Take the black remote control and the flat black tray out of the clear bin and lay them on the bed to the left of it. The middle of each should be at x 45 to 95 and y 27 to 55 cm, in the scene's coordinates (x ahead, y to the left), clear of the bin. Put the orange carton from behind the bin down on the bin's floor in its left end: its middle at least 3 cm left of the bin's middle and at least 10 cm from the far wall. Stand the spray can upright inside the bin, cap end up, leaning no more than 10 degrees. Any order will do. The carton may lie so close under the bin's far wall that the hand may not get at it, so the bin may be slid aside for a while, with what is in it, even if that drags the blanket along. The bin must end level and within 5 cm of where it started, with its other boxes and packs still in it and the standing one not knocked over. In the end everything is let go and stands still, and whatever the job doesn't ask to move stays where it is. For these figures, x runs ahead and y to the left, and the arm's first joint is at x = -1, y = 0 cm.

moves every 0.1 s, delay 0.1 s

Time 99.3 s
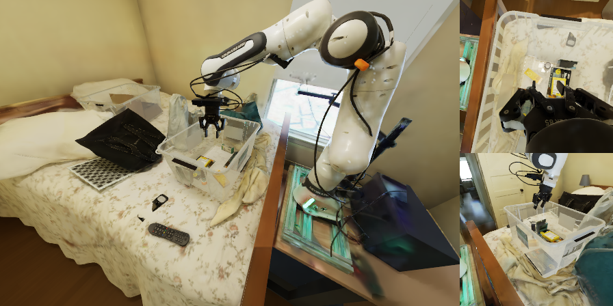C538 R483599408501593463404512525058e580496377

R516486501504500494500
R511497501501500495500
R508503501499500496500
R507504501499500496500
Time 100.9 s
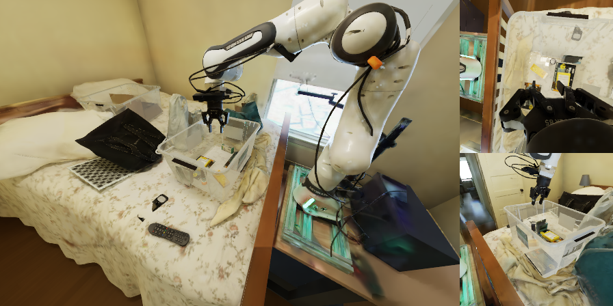C538 R488593409507594468405516526058e583494374

hold
hold
hold
hold
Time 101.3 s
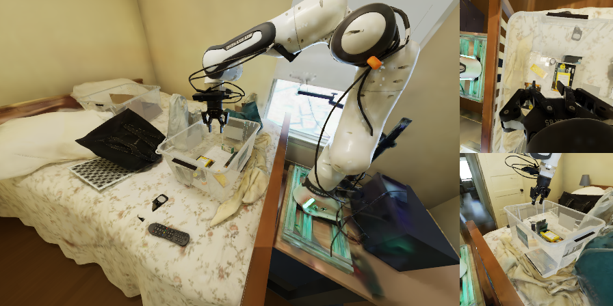C538 R488593409507594468405516526058e583494374

hold
hold
hold
hold
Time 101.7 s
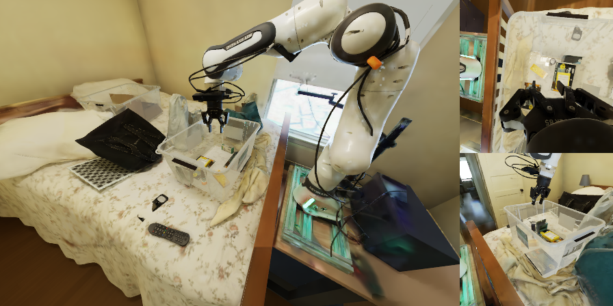C538 R488593409507594468405516526058e583494374

hold
hold
hold
hold
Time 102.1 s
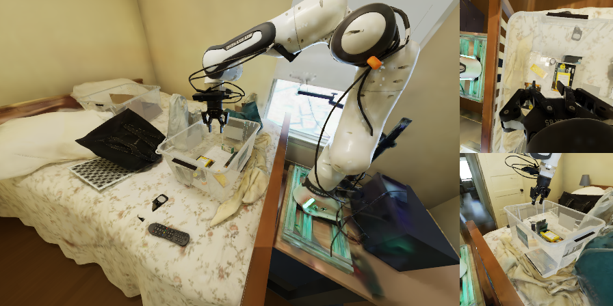C538 R488593409507594468405516526058e583494374

done
